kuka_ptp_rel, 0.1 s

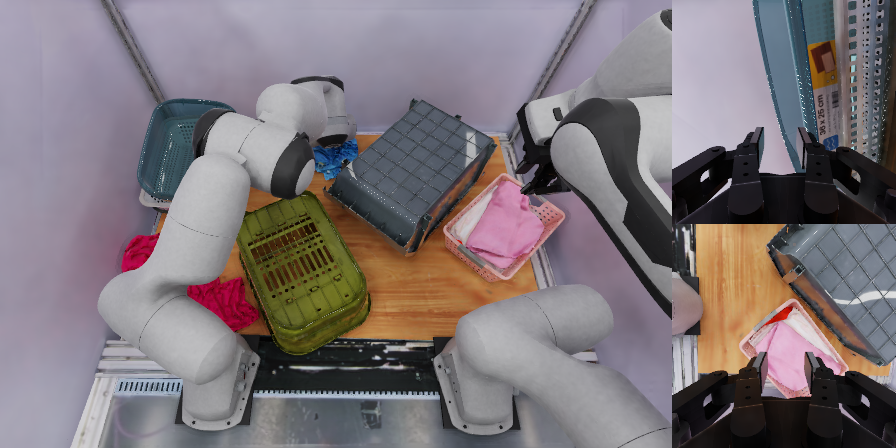R joints 16 -67 -15 -152 -12 95 -131, 258 -332 408, 16 5 -99, 98 7 16, 34. L joints -30 52 7 -86 58 69 -85, 565 304 171, -19 98 1, -20 -3 -98, 31. Camera -161 10 953, 50 2 -86, 1 -100 -1

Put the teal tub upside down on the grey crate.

R: PTP_REL {A1 0.45, A2 -0.07, A3 -0.23, A4 0.07, A5 -0.25, A6 -0.11, A7 0.32}
R: GRIP(33.8)
L: PTP_REL {A1 -0.08, A2 0.85, A3 0.24, A4 1.09, A5 -0.06, A6 -0.23, A7 -1.04}
L: GRIP(30.9)
